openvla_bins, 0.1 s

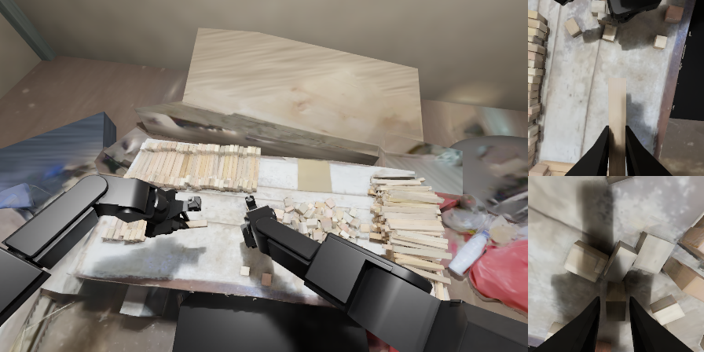R -9 193 725, 0 50 87, 94 -30 17, 28. L -202 122 599, 34 45 82, 8 86 -51, 15. Base. Camera 756, 1 -51 -86

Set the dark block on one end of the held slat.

128 128 128 128 128 128 0 128 128 128 128 128 128 0 128 128 128
